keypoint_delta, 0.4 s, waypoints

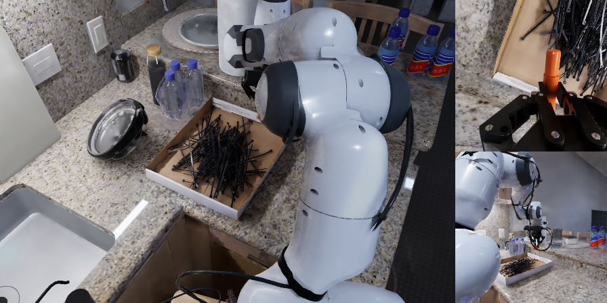R 101 714 913, -5 100 9, -100 -5 6, 21. Camera 871, 0 71 70, 100 0 0

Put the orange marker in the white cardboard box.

R503604505474498505517500492
